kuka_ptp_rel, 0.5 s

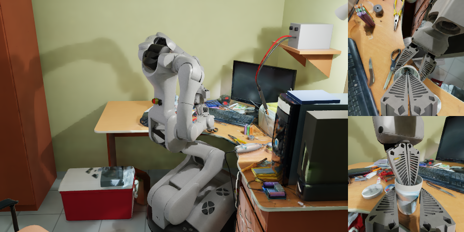R joints -110 -13 -22 -117 -8 -17 30, 151 121 52, 55 76 -34, 81 -59 0, 77. L joints -24 48 131 -121 -53 42 -30, 146 114 73, -2 -21 -98, -100 7 1, 0. Base. Camera -1291 -1383 848, 58 74 -34, 78 -62 0

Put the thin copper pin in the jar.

R: PTP_REL {A1 0.00, A2 0.00, A3 0.00, A4 0.01, A5 0.00, A6 0.00, A7 -0.07}
R: GRIP(37.6)
L: PTP_REL {A1 0.00, A2 -0.44, A3 -0.07, A4 0.06, A5 -0.08, A6 0.05, A7 0.07}
L: GRIP(10.0)
